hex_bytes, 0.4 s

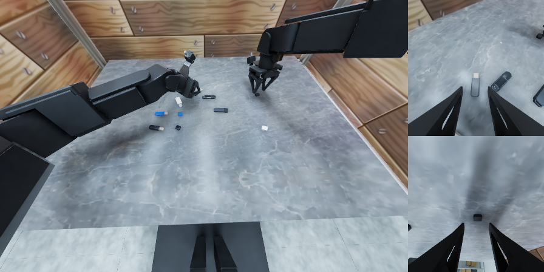R 238 334 422, 8 98 -18, 93 -1 36, 46. L -45 330 426, 48 67 57, 76 0 -65, 46. Base. Camera 367, -1 87 49, 100 1 0

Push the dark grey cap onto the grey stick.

81F8007F281E82B85BA4D80D8098487A980985DA46800800800
